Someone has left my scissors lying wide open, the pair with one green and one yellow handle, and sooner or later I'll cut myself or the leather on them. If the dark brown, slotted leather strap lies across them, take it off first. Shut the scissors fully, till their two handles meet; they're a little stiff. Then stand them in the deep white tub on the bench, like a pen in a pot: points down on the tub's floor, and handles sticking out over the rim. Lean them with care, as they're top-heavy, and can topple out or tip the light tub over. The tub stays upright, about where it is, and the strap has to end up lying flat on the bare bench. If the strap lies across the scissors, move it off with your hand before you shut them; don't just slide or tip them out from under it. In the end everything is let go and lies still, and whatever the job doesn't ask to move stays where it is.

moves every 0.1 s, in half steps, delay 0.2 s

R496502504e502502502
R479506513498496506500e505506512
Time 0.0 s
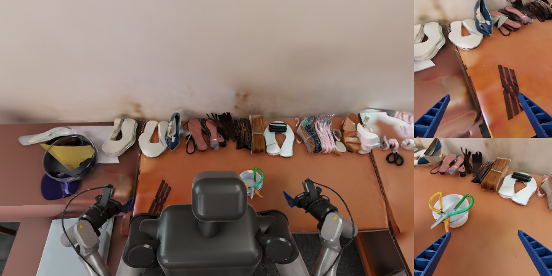C559 R601787357467559573591498542101e591758253 L398789350530557576593498465101e417764250

R456508526495492512500e513512525
R436512540495488518500e518518539
R415516547493486522500e521522551
R399516550487482521500e524524563
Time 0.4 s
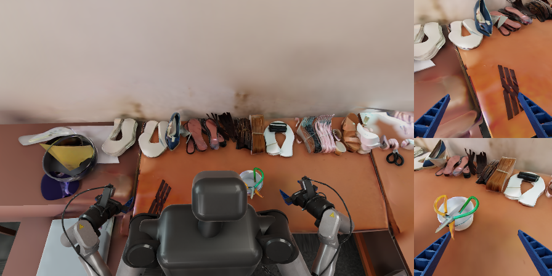C559 R593789362459558570589507546101e593760257 L398789350530557576593498465101e417764250

R383514552483478521500e528524576
R373512549481476521500e529522586
R368514541479474517500e527516592
R366516531475472511500e524510600
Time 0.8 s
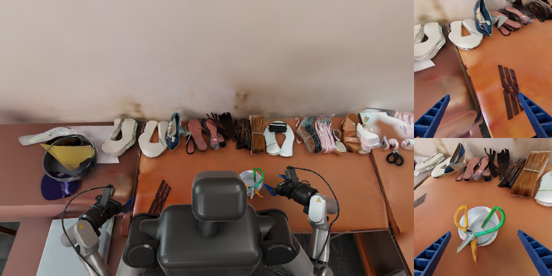C559 R571792371441558556579527554101e598764271 L398789350530557576593498465101e417764250

R373516519472474504500e522504605
R383518507470476496500e520494607
R398522498471476488500e518484607
R418528491471480482500e516476607
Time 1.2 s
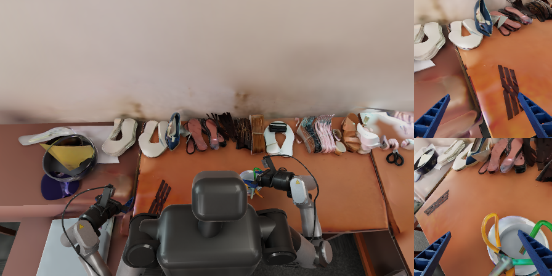C559 R545796375431565533569543559101e602765291 L398789350530557576593498465101e417764250

R442532491473486474500e512468601
R467534490476490469500e511460595
R490534493480496463500e509454589
R512536499484502459500e506448578
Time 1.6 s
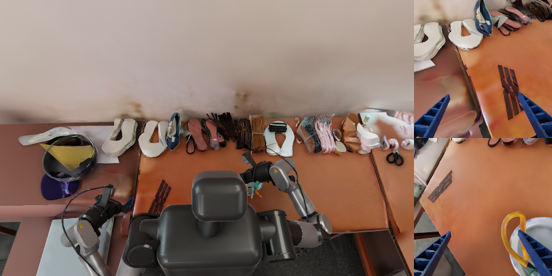C559 R533803373441580511570544555101e605759311 L398789350530557576593498465101e417764250

R530532504488506459500e504446570
R545526511492510460500e505446560
R557520515496512462500e503446552
R561514519498514464500e504448542
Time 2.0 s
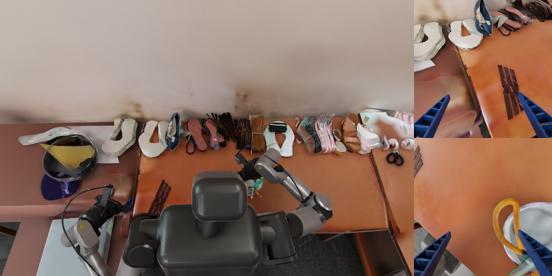C559 R538810373466594504584528547101e606749325 L398789350530557576593498465101e417764250

R563508522502516466500e502454536
R557502521504514472500e501460526
R547500517503512478500e501466520
R537498514503508484500e501476514
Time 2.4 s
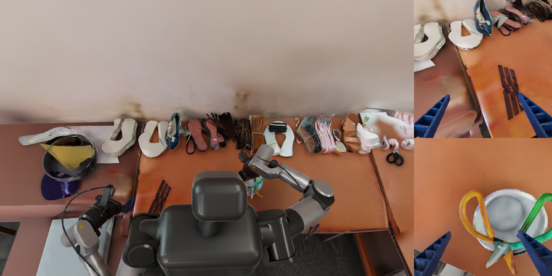C559 R549813376489599506593508537101e607741332 L398789350530557576593498465101e417764250

R524498509503504490500e502486508
R512498507e500494504
R504498502
hold
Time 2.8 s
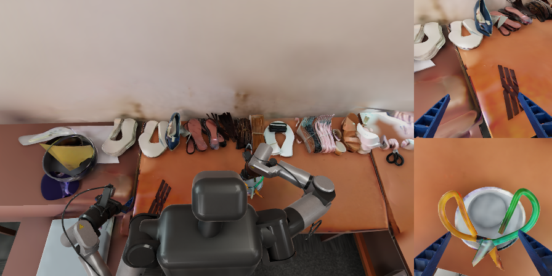C559 R554813378497600508594500533101e607737334 L398789350530557576593498465101e417764250

hold
hold
R504510502500498500489
R506522502500496500489
R506532498500496500494
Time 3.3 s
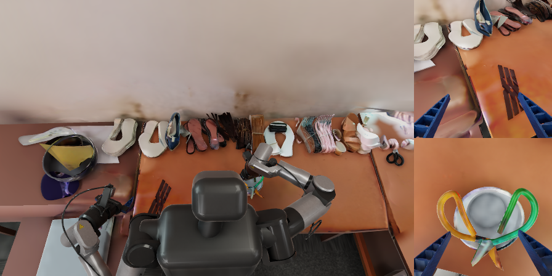C559 R555813378497600508594500534097e607737334 L398789350530557576593498465101e417764250

R502524496e502480508
R500522496e501474514
R506520504
R502518502
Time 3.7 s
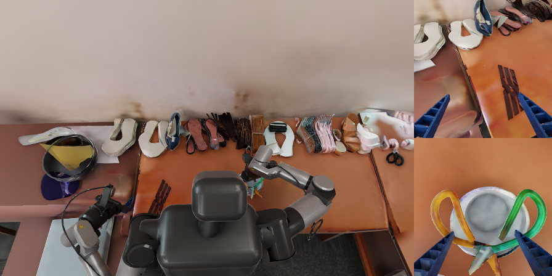C559 R555818378497600508593500535091e607736334 L398789350530557576593498465101e417764250

R498516500
R498518498e495490510
R498516498e497486512
R504508500
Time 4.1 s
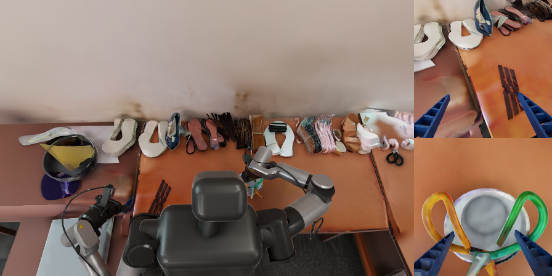C559 R555822378496600508594500535091e607735335 L398789350530557576593498465101e417764250

R500504502500500500482
R500502504500500500482
R498500508500500500472
R493500510500500500480e491488514
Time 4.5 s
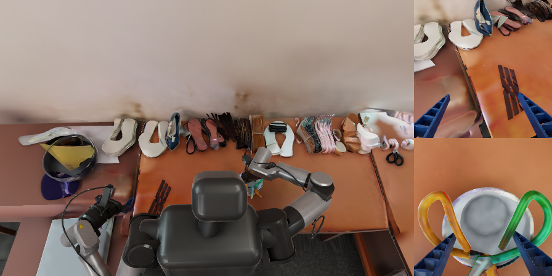C559 R556823379497600508594500535075e606733337 L398789350530557576593498465101e417764250

R494502508500500500471e491486516
R498500508500500500480
R500500504500500500460
R498500502500500500462
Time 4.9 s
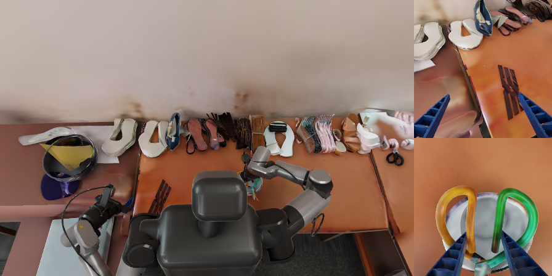C559 R555823380497600508593500536043e605732338 L398789350530557576593498465101e417764250

R498500500500500500466
R498500502500500500466
R498500502500500500466
R498490500
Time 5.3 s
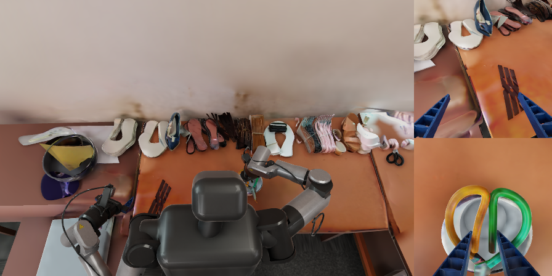C559 R555823381497600508594500535036e605732339 L398789350530557576593498465101e417764250

R500482500
R498474506
R497472510
R497478510
R500488506e500480508
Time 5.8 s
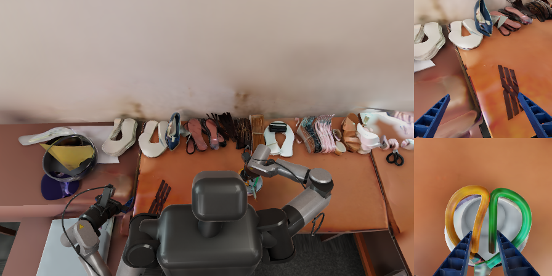C559 R554819381497600508594500535036e605730339 L398789350530557576593498465101e417764250

R500496502e500484506
hold
hold
hold
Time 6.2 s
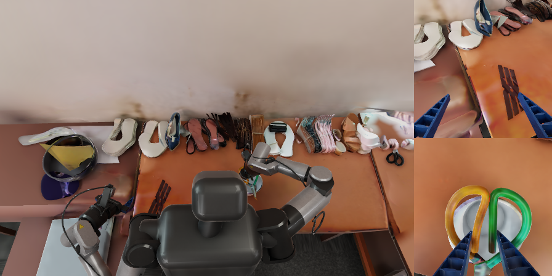C559 R554817382497600508593499536036e605728340 L398789350530557576593498465101e417764250

R495496512504496502490
R493492522508490502490
R492490528510488501490
R492490530512488503490
R493492524510488503490
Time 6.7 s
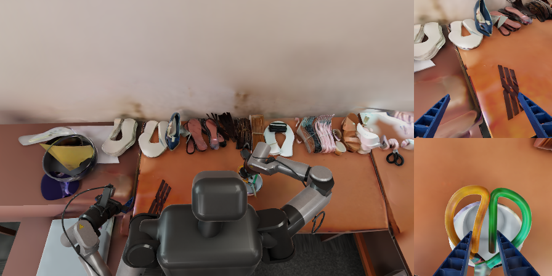C559 R553816385496599512591499541035e605727340 L398789350530557576593498465101e417764250

R491490522510490503490
R485490521512488505490
R485488523512488505490
R487490519510490505490
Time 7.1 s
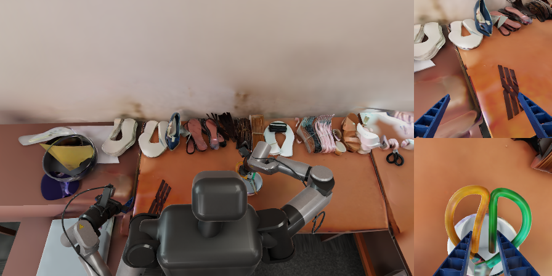C559 R551815389493598519588498547035e605727340 L398789350530557576593498465101e417764250

R489492517510492505490
R489494513512490505490
R487496511514490507490
R487496509516490509490
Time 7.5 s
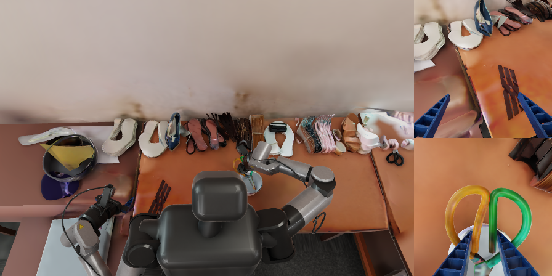C559 R548813394487596527584496554035e607727339 L398789350530557576593498465101e417764250

R489496509514492507490
R492500502519490511490
R490502497527486516490
R501512484519490513490
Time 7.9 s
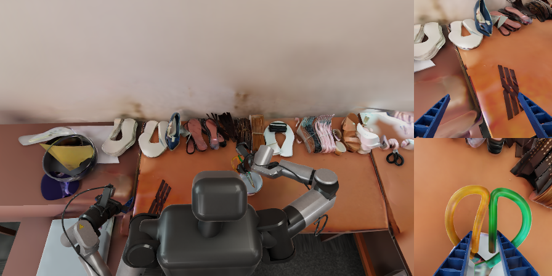C559 R545811397478590538580495559035e610727334 L398789350530557576593498465101e417764250

R503512482513494511490
R503508488512496507490
R503508488510496507490
R501506490508496506490
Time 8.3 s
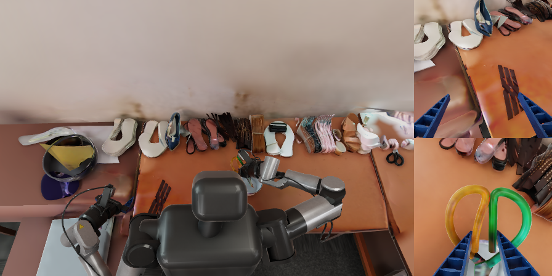C559 R545813395469583547577493563035e614727328 L398789350530557576593498465101e417764250

R505506490506498504490
R502504492506498504490
R502504492506498504490
R504506492506498504490
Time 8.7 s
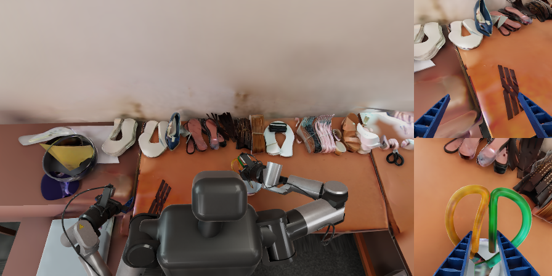C559 R545814394464578551576492564035e617728323 L398789350530557576593498465101e417764250

R502506492506498504490
R504504492504498504490
R505504490504498504490
R504504492506498504490
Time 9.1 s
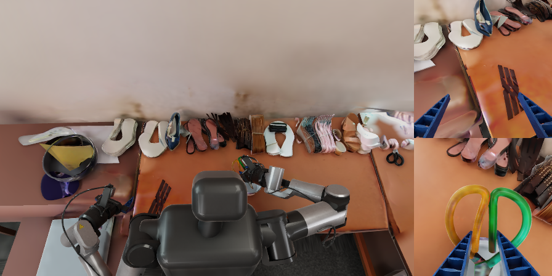C559 R545814392461575554575492565035e618729320 L398789350530557576593498465101e417764250

R502506492506498504490
R504506492506498504490
R504504494
R504504496
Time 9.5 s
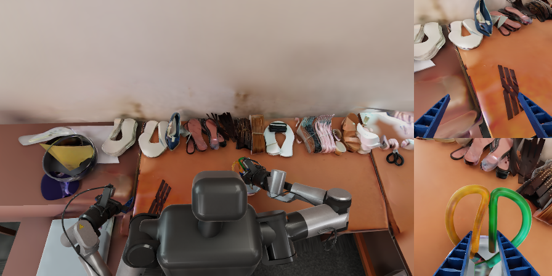C559 R546815391458571557574491566035e619730317 L398789350530557576593498465101e417764250

hold
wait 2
R504502498502500502490
R506506496
R508510492502500502490
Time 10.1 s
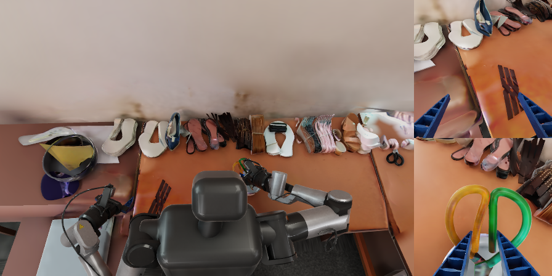C559 R546815391457570557574492567035e619731315 L398789350530557576593498465101e417764250

R506508492e503520474
R504508492502500502490e501522474
R502508492
R502506494502502502490
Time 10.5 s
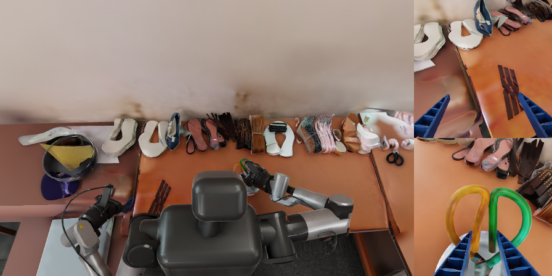C559 R548816390456568558574491567035e620733312 L398789350530557576593498465101e417764250

R502504496
R500504494
R500506498
R498508498e497518488
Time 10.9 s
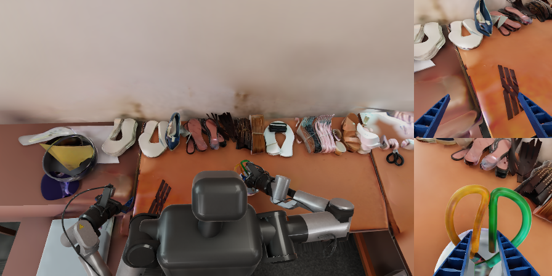C559 R549817389456568559575491566035e620735309 L398789350530557576593498465101e417764250

R498508498e497520486
R498510498
R500510498
R500508498
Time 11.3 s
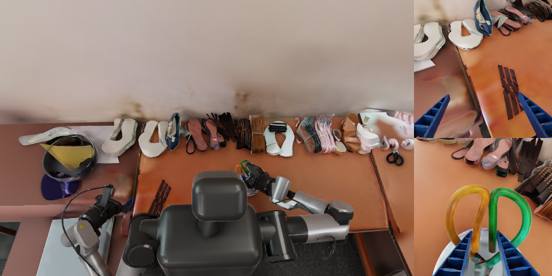C559 R548819389456567559575491566035e620737308 L398789350530557576593498465101e417764250

R500508498
R498504500
R496502498
hold
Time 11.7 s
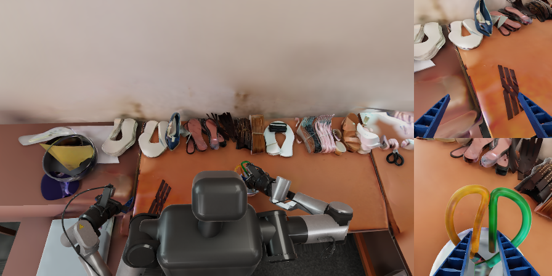C559 R549820389456567559575491566035e619738307 L398789350530557576593498465101e417764250

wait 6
R500500500500500500514
R500500500500500500509
R500500500500500500507
hold
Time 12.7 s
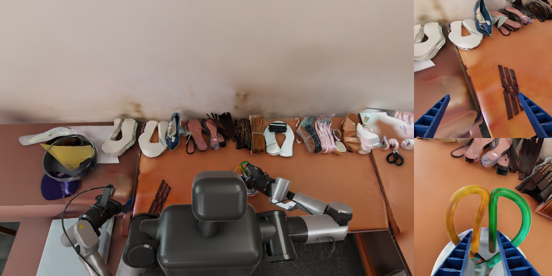C559 R548820388456567559575491566040e619738307 L398789350530557576593498465101e417764250

hold
hold
R506492494
R511484487
R511490491
